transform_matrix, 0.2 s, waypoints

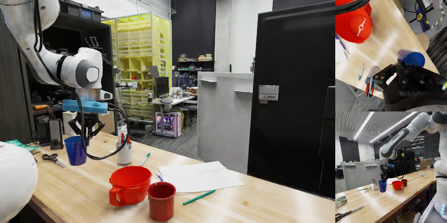R 419 276 167, -6 10 -99, -65 75 12, 4. Camera -38 -386 442, 82 53 -21, 54 -84 -1
matrix: -0.759 -0.648 -0.060 0.419 -0.650 0.753 0.101 0.276 -0.021 0.116 -0.993 0.167; gripper: 0.004

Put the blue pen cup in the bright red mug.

matrix: -0.655 -0.751 -0.078 0.432 -0.755 0.652 0.072 0.185 -0.003 0.105 -0.994 0.191; gripper: 0.000
